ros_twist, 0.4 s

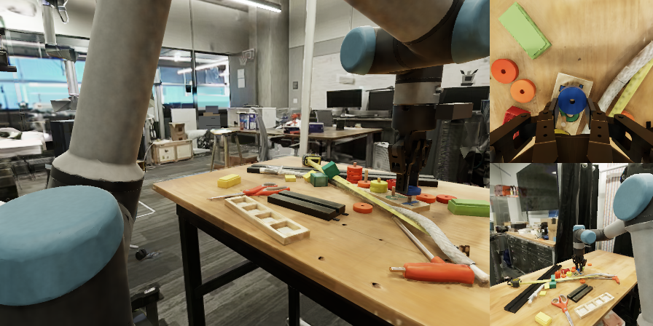R 585 -90 54, 0 0 -100, -100 6 0, 33. Camera -15 -306 218, 62 76 -21, 77 -64 -2

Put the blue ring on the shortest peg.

twist: {linear: {x: 0.000, y: 0.000, z: 0.000}, angular: {x: 0.00, y: 0.00, z: 0.00}}
gripper: {position: 0.000}
